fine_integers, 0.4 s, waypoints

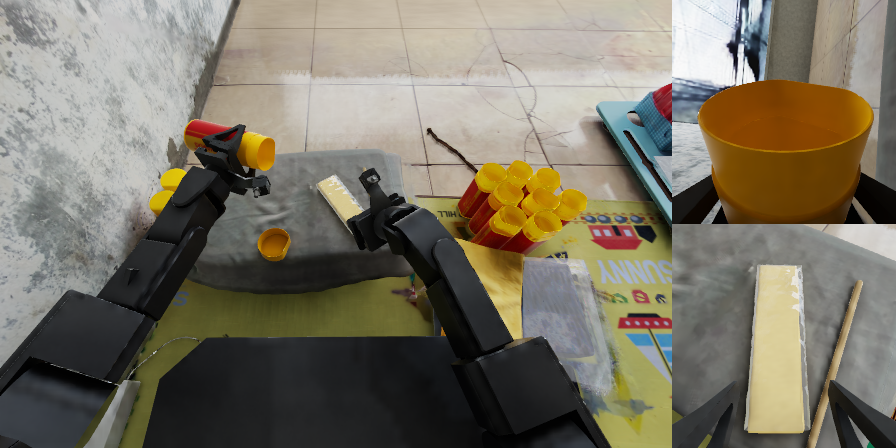R 540 -38 241, 60 38 -71, 54 -84 1, 68. L 655 200 339, 92 -39 0, -5 -12 -99, 63. Base. Camera 219 23 775, 49 0 -87, -1 -100 0
53961,-3778,24093,-26144,-7651,-10846,6782,65496,19971,33850,-11087,14631,-15885,6316,0,0,0

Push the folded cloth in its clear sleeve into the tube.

54318,-3267,22631,-26306,-7502,-10594,6366,65494,19955,33845,-11078,14640,-15862,3995,0,9,0
